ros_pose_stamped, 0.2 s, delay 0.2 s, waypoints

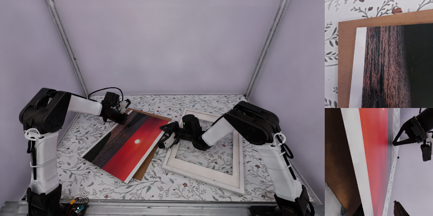R 378 21 40, 48 81 -33, 18 27 95, 30. L 484 248 21, 57 -23 -79, -45 -89 -6, 0. Camera -179 3 650, 77 2 -63, 2 -100 -2
right_pose: {position: {x: 0.3776, y: 0.0214, z: 0.0404}, orientation: {x: 0.224, y: 0.783, z: 0.561, w: 0.149}}
right_gripper: {position: 0.0298}
left_pose: {position: {x: 0.4836, y: 0.2475, z: 0.0209}, orientation: {x: 0.918, y: -0.227, z: 0.321, w: 0.046}}
left_gripper: {position: 0.0000}

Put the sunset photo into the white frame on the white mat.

right_pose: {position: {x: 0.3830, y: 0.0284, z: 0.0692}, orientation: {x: 0.209, y: 0.760, z: 0.592, w: 0.167}}
right_gripper: {position: 0.0305}
left_pose: {position: {x: 0.4725, y: 0.2470, z: 0.0123}, orientation: {x: 0.925, y: -0.230, z: 0.298, w: 0.052}}
